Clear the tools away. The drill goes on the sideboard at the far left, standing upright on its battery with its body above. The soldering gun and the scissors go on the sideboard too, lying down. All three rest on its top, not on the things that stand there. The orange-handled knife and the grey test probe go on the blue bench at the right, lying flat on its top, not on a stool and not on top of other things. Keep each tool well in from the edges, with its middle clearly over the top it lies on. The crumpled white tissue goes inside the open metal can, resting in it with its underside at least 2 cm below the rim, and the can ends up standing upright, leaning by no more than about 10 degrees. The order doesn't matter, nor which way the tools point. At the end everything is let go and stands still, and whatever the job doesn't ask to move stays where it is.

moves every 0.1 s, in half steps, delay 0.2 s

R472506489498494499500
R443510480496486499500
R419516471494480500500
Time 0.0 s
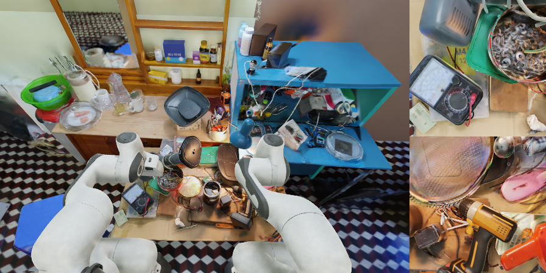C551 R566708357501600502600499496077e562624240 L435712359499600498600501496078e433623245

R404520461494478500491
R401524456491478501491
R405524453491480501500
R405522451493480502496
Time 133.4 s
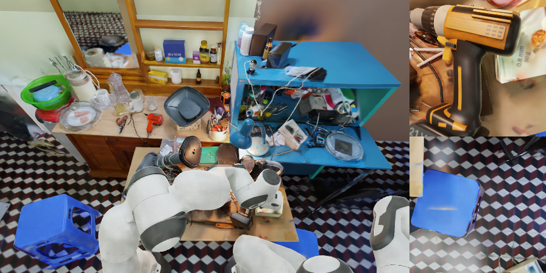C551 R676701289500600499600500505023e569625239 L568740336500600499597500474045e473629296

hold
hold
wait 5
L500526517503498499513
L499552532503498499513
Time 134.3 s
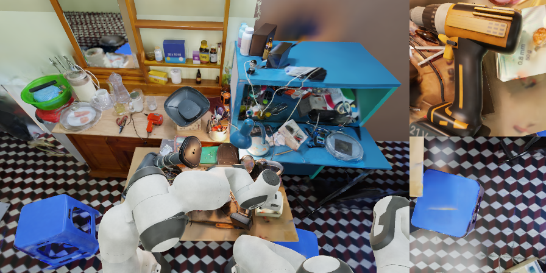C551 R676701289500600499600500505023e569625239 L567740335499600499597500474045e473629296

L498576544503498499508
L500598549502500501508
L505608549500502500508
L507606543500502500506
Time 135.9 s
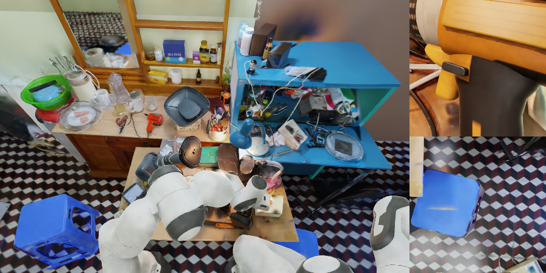C551 R676701289500600499600500504023e569625239 L564767345500600501597500476064e484641304

L515526516
L516520515
L516518515
L516516515
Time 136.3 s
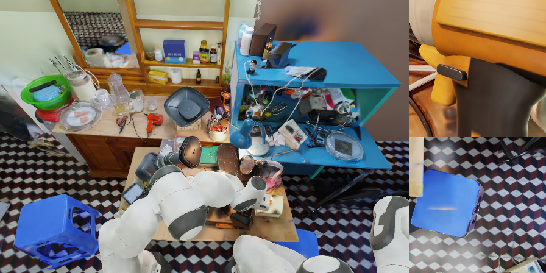C551 R676701289500600499600500504023e569625239 L564769345500600501597500476064e485642304

L516516515
L513516511
L511514506
L508508501
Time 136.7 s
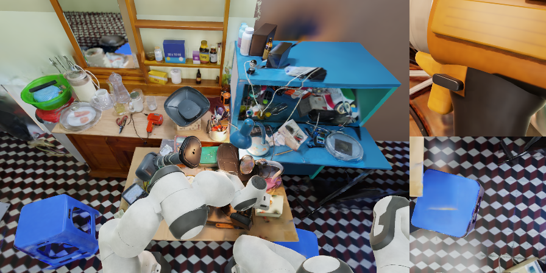C551 R676701289500600499600500504023e569625239 L565770347500600501597500475064e486643305

L504502500
L501496498
L498494499
L496494499
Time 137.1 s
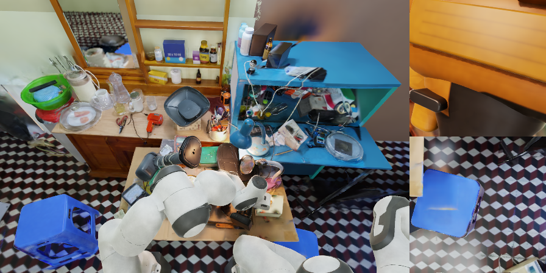C551 R676701289500600499600500504023e569625239 L567772347500600500597500475064e487645307

L494494498
L494496498
L494496498
L494496498
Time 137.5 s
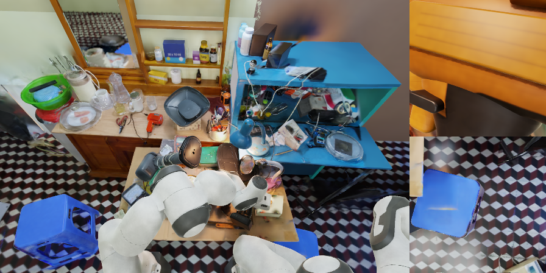C551 R676701289500600499600500504023e569625239 L567771347500600500597500474064e487645307

L494496498
L494496498
L495496496
L495496496
L495496496
L497498497
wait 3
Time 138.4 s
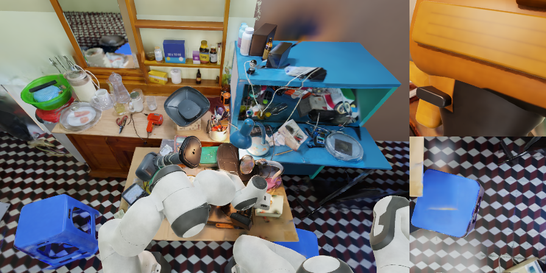C551 R676701289500600499600500504023e569625239 L566771347500600500597500475064e486644306

hold
L502500501500500500491
L502500501500500500491
hold
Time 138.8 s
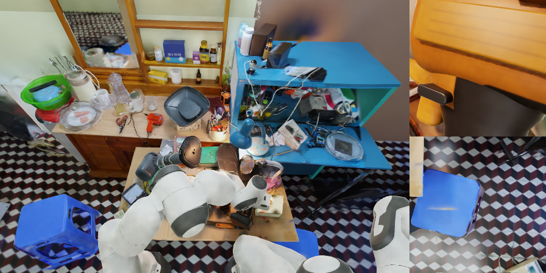C551 R676701289500600499600500504023e569625239 L566771347500600500597500475060e486644306

L501500503500500500505
hold
hold
hold
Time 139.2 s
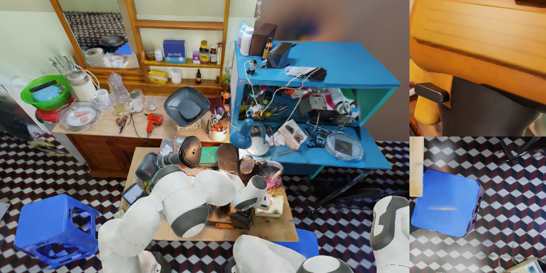C551 R676701289500600499600500504023e569625239 L566771347500600500597500475054e486644306

L501500503500500500496
hold
hold
hold
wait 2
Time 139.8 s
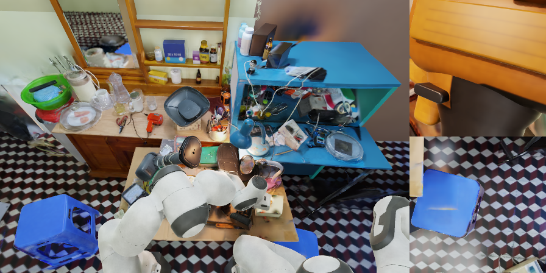C551 R676701289500600499600500504023e569625239 L566771347500600500597500475047e486644306

L501500503500500500496
hold
hold
hold
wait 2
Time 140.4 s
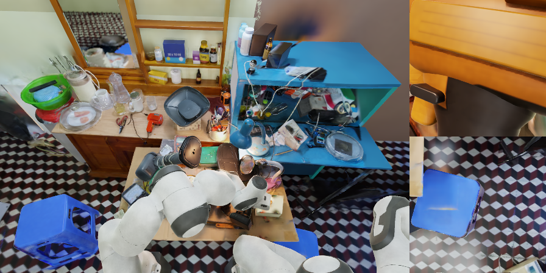C551 R676701289500600499600500504023e569625239 L566771347500600500597500475043e486644306

L500502500
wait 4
L500502500500500500460
L500502500500500500460
L500502500500500500460
L500502500500500500460
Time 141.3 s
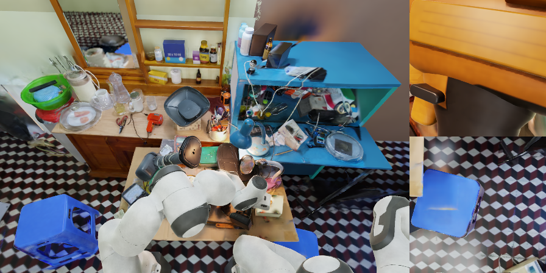C551 R676701289500600499600500504023e569625239 L566771347500600500597500475043e486644306

L500502500500500500460
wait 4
L500496500
L500490500
L500480500497500497490
L500472500495500496490
L503464493494500493490
L503456486490500492490
L509448459490502492490
L516442431492506493490
L521418418493506495490
L522394414497506497490
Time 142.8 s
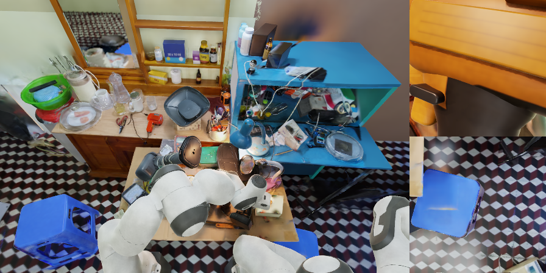C551 R676701289500600499600500504023e569625239 L567770345501600498597498475043e486643306

L520386426
L516370442
L511360461501498496490
L506352472503498497490
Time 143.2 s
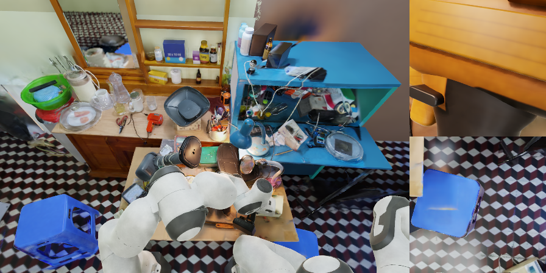C551 R676701289500600499600500504023e569625239 L570763336501600497596498471043e483640303

L502374479
L500374478503496497490
L497372475504496500490
L495366473
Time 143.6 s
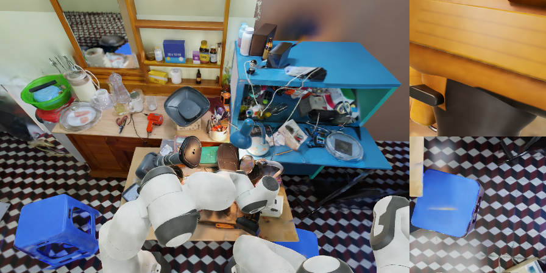C551 R676701289500600499600500504023e569625239 L571750335501600498596499472043e478634299

L497382475
L481382478506494496490
L464384478508488497490
L443382474508484497490
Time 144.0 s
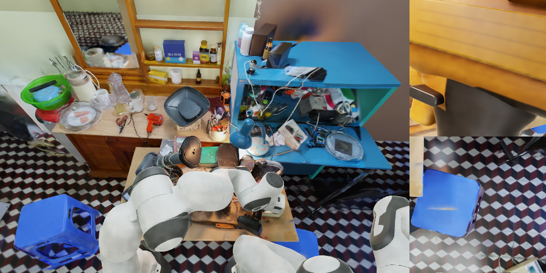C551 R676701289500600499600500504023e569625239 L571739333499600498596500473043e473630295

L449400476508488497490
L432408476508488495490
L419416478508484495490
L404420476507482494490
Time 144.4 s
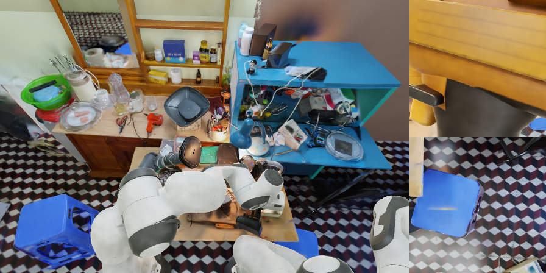C551 R676701289500600499600500504023e569625239 L565730331500600499598500480043e465625292

L421428478507486494490
L419426478507486492490
L416426479508484490490
L408424478508480490490
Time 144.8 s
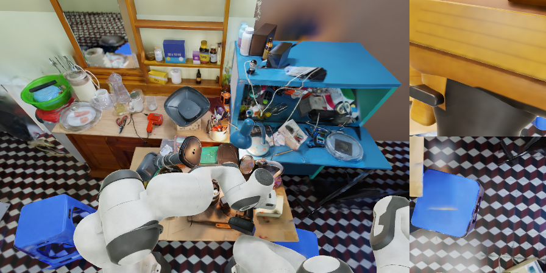C551 R676701289500600499600500504023e569625239 L554726329499600500599501488043e456621287

L424430482508484490490
L420426486508484490490
L417424494508484490490
L409420497508482490490
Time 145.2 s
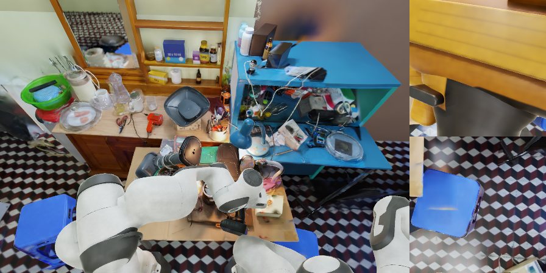C551 R676701289500600499600500504023e569625239 L543721327500600501600500496043e445618282

L423426499508486490490
L421422504508484490490
L418420507510484491490
L410416511509482493490
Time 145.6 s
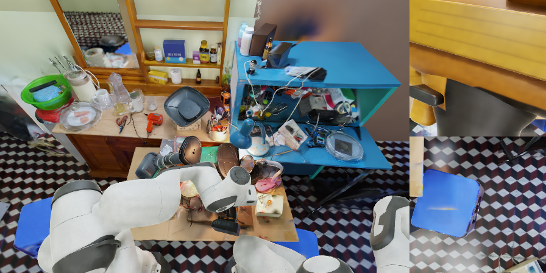C551 R676701289500600499600500504023e569625239 L532717328501600502600499504043e434617277

L428426509509486493490
L427422513504492491490
L427420517499496491490
L421416523497500492490
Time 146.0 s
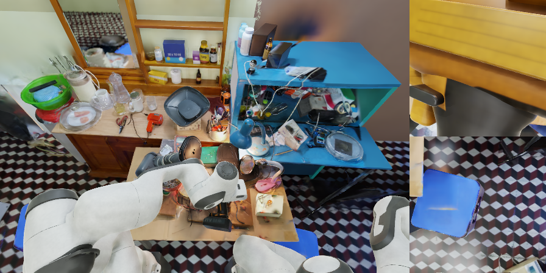C551 R676701289500600499600500504023e569625239 L522711330501600503599498511043e424617273

L437424519499502491490
L436422523497502490490
L435420524495504490490
L429416529495504490490
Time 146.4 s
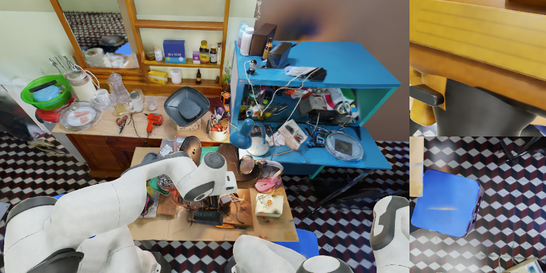C551 R676701289500600499600500504023e569625239 L512705335502600500599498514043e417619269

L444424524497504490490
L446418529497504490490
L447412533497504490490
L442406540495504490490
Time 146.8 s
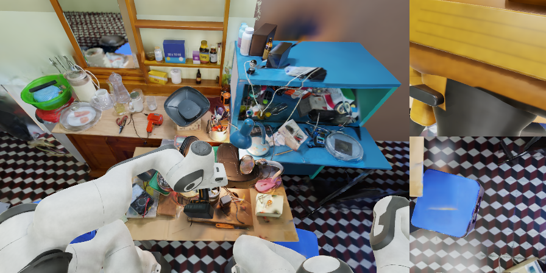C551 R676701289500600499600500504023e569625239 L503700339503600495599498514043e411620267

L455416534497504490490
L452414537497504490490
L449414538497504492490
L443408543497504492490
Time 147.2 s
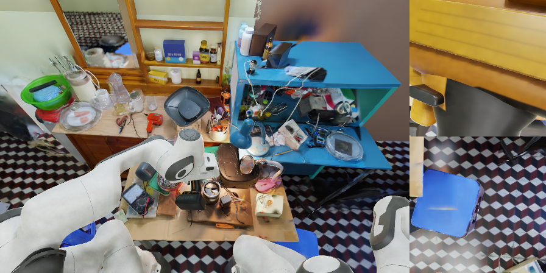C551 R676701289500600499600500504023e569625239 L495694345505599490599496514043e409621266

L455418534498504493490
L452416537498504493490
L449416538498504495490
L442410544498504495490
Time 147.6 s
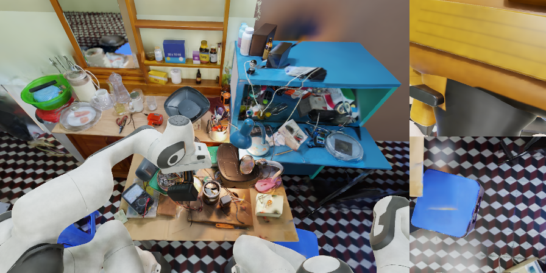C551 R676701289500600499600500504023e569625239 L487687351507599486599495514043e408621267

L456420537500504496490
L454420542498504495490
L453420544497506497490
L448416553495506496490
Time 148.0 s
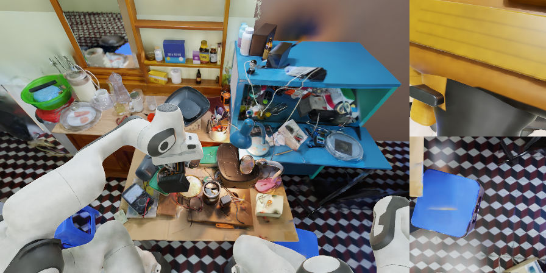C551 R676701289500600499600500504023e569625239 L479680357508598482599494514043e407621267

L459426544497504497490
L458426548496504499490
L455424549496504499490
L449420555494506498490
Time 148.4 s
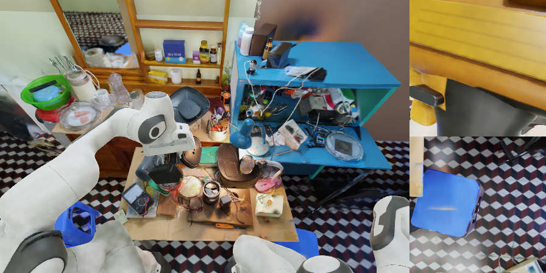C551 R676701289500600499600500504023e569625239 L471674363510597479599493514043e408621270

L461428547497506497490
L455430549495504496490
L453430551494504498490
L447428555493504497490
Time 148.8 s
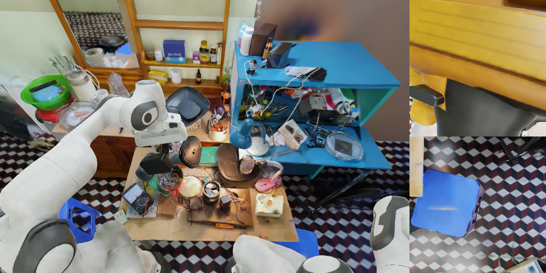C551 R676701289500600499600500504023e569625239 L463668369510596475599494514043e411620274

L461434545495504496490
R480500520499492497509 L460436549493504495490
R457500539495482496509 L459438553491504495490
R437502559493474495505 L450438558490504492490
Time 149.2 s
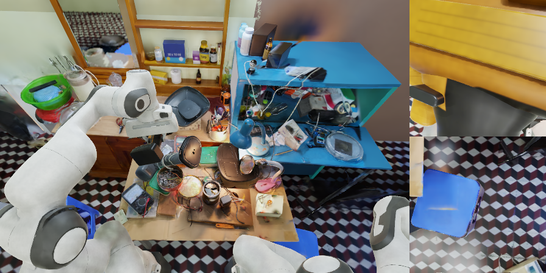C551 R676701290500600499600500505027e569625239 L454664376509595471599495514043e415619279

R441502548495478496500 L464444548492504493490
R436502544495478496509 L463448552492504493490
R433500541495476496509 L460450555492504493490
R426498549495472496505 L453452561492504493490
